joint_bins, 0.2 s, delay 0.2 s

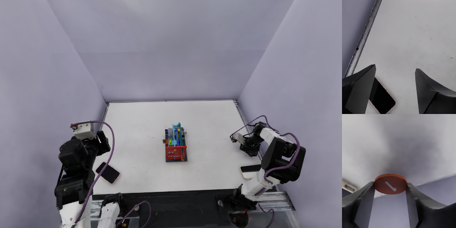R joints -28 105 67 -50 0 -89, 271 -491 33, 3 -1 -100, 87 -48 3, 45. L joints 12 42 62 -42 1 0, 239 358 324, 91 20 -37, 21 -98 0, 60. Camera -55 41 878, 62 -2 -79, -4 -100 0

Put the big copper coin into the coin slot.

128 128 128 128 128 128 90 128 128 128 128 128 128 161
